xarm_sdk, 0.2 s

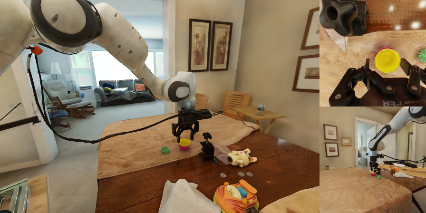R 701 -77 56, 1 0 -100, -91 42 -1, 74. Camera 204 -451 405, 63 73 -26, 75 -66 -2
arm.set_servo_cartesian([701.5, -77.1, 56.3, -179.3, 0.2, -115.1])
arm.set_gripper_position(708)

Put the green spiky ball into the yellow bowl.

arm.set_servo_cartesian([652.0, -57.4, 81.9, -180.2, 0.3, -115.1])
arm.set_gripper_position(574)
